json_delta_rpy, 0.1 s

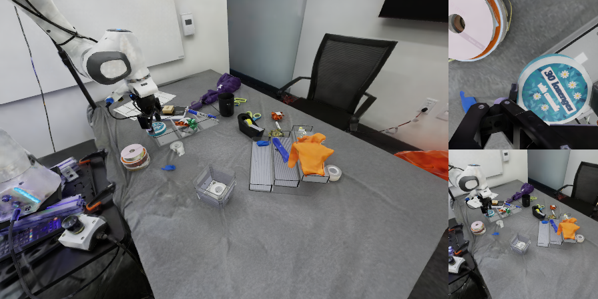R 423 30 102, 0 -1 -100, 67 74 -1, 77. Camera 308 -656 537, 40 62 -68, 81 -58 -6

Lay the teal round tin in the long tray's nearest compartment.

{"arm": {"position": {"x": 3.1, "y": 4.8, "z": -0.3}, "grip": 0.43}}
